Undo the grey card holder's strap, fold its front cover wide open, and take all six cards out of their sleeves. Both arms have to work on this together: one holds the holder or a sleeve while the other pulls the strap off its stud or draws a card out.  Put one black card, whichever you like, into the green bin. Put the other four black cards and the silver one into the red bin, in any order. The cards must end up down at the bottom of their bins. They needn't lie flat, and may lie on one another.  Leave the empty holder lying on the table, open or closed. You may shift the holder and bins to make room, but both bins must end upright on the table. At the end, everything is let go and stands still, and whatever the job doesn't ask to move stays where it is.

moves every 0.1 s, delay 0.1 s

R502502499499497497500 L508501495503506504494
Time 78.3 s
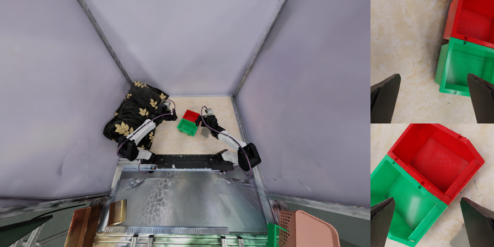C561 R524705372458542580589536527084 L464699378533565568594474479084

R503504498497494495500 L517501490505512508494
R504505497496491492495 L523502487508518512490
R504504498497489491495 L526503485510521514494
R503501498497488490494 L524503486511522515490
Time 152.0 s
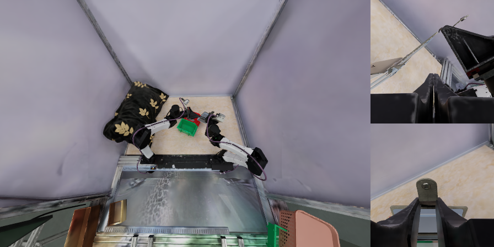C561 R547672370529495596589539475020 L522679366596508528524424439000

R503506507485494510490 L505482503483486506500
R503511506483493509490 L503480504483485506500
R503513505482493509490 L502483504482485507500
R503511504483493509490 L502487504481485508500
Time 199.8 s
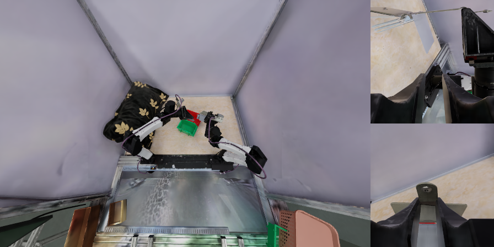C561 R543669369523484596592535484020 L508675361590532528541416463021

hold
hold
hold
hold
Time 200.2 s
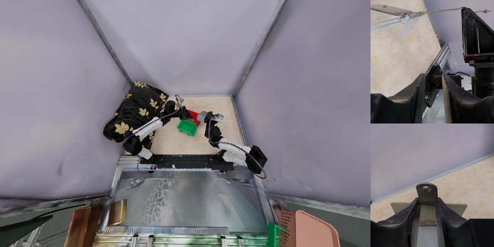C561 R543669369523484596592535484020 L508675361590532528541416463021

R504502500495500503490 L501502500500500500500
R507504501490499506490 L502504500501501499500
R510505501485499509490 L502505500502502499500
R511503502484499511490 L503505500503503498500
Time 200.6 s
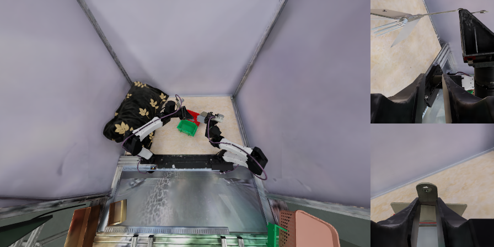C561 R544670369523491597591537482020 L508677361590533528542416464021

R509508501481497511490 L504502500505504497500
R507518501478496509490 L505499500506505496500
R508521500477496509490 L505498500507505496500
R508518498478497510490 L505498500507505496500
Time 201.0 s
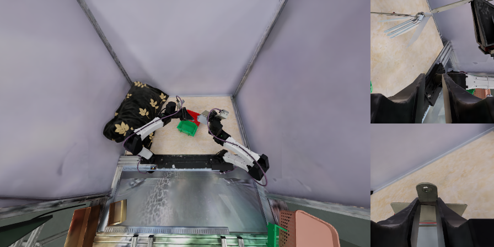C561 R548671370521509597587543477020 L509679361591533526541417463021

R509516497479497511490 L504498499507505496500
R508514497479497511490 L504498499507506496500
R508513498480497511490 L505498500507506495500
R506511498480496511490 L505498500507506495500
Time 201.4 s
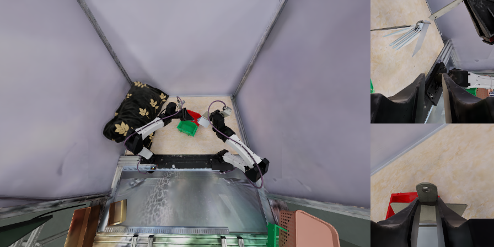C561 R551675370518531593583546469020 L509681361592531524538417459021

R503510501482495510490 L504499500507505496500
R500509503483493510490 L504498499507505496500
R497508506484491509490 L504497499508505496500
R495506508485490508490 L504498500508506495500
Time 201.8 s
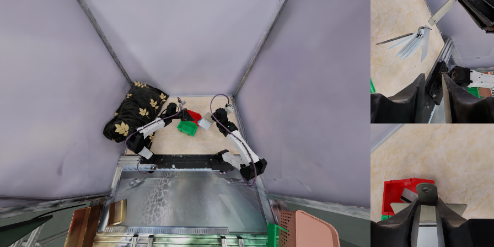C561 R554680372511550586580547463020 L510683361593529522536418456021

R493504510486489508490 L504499500507506496500
R492503511487488508490 L504499500507506496500
R493503511487488507490 L504498499507505496500
R494502511487487506490 L504497498507505495500
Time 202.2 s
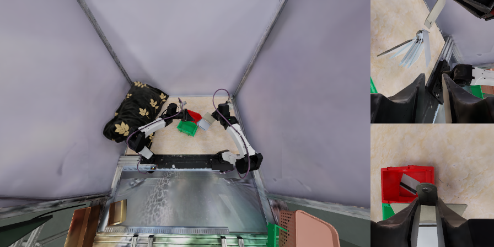C561 R553684375499564577578548460020 L511684361594527520533419452021

R494502511488487506490 L504499498507505495500
R495502511488487506490 L506499498507506495500
R496503510488487506490 L508500498507506496500
R495503510487487506490 L509501497508505496500
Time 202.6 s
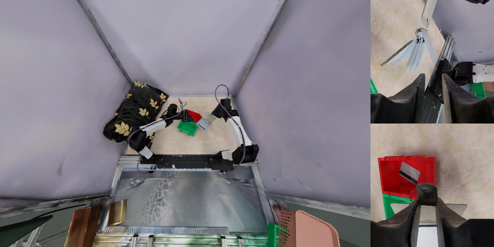C561 R553687380488574566578548460020 L512686361595525518531419449021

R495503508488487505490 L511501495508505496500
R495502506489488504490 L511501494507505496500
R496502503491489504490 L511499494507504496500
R497498500494492502490 L512499493506504496500
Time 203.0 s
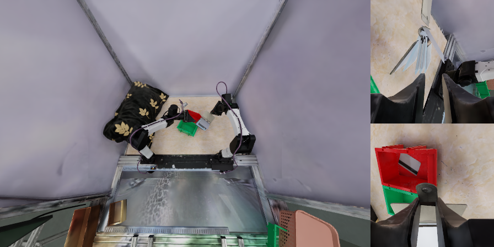C561 R551690384478581555578548461020 L513689361596524517529421447021

R499496497497494501490 L512499492506504496500
R499494496500496500490 L512499493506504496500
R500493497501497500490 L512499494506503497500
R501493499501497499490 L509497495505503497500
